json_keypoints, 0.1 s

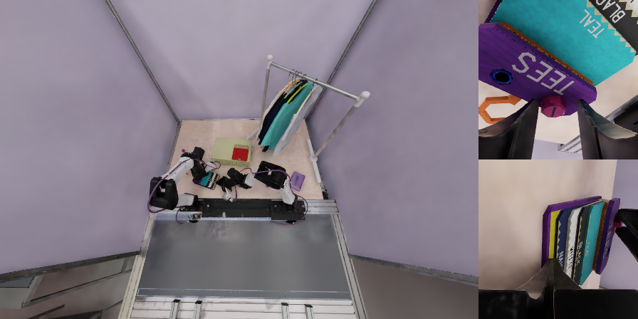R 153 170 17, -19 88 -44, 9 47 88, 0. L 184 304 63, 1 1 -100, -91 -41 -1, 39. Camera -164 -15 962, 47 3 -88, 1 -100 -3
{"right": {"points": [175.5, 64.4, 70.2, 152.2, 164.9, 8.1, 154.1, 174.2, 25.7]}, "left": {"points": [183.2, 302.6, 183.0, 156.9, 291.5, 62.7, 211.0, 315.8, 63.3]}}

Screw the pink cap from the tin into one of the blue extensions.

{"right": {"points": [175.1, 63.9, 70.1, 151.9, 162.8, 5.5, 154.0, 172.6, 22.8]}, "left": {"points": [185.8, 310.7, 180.2, 171.8, 288.5, 59.3, 202.5, 339.8, 61.2]}}
